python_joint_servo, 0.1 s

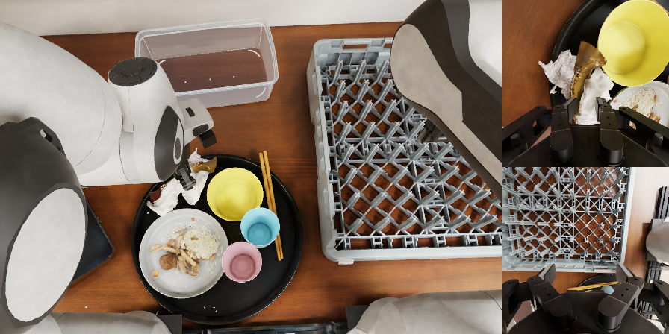R joints 0 -40 1 -154 0 112 45, 325 -246 325, -3 -1 -100, -100 -1 3, 85. L joints -3 2 -11 -161 -14 156 16, 328 152 70, -14 -8 -99, -88 -46 16, 25. Camera 24 28 889, 37 -2 -93, -5 -100 0
right.servo_j([-0.005, -0.705, 0.020, -2.682, -0.004, 1.953, 0.786])
right.gripper.move(0.085)
left.servo_j([-0.058, 0.035, -0.195, -2.807, -0.247, 2.715, 0.279])
left.gripper.move(0.025)

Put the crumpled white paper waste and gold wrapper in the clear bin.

left.servo_j([-0.046, -0.146, -0.183, -2.794, -0.225, 2.521, 0.268])
left.gripper.move(0.000)
